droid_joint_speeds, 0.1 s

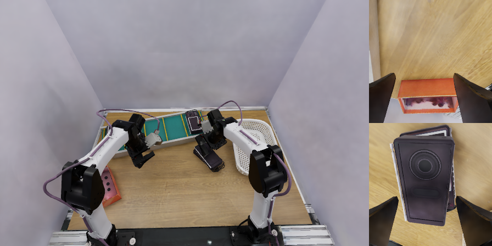R joints 17 112 90 -52 -12 -12, 375 -158 89, 19 28 -94, 52 -84 -15, 86. L joints -17 107 90 -68 7 45, 334 206 119, 5 -15 -99, -89 -45 2, 86. Camera -66 -8 887, 62 -3 -78, -5 -100 -1

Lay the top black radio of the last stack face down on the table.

[0.02, 0.03, -0.10, 0.14, 0.01, 0.01, 0.00, 0.00, 0.00, 0.00, 0.00, 0.00, 0.00, 0.00]
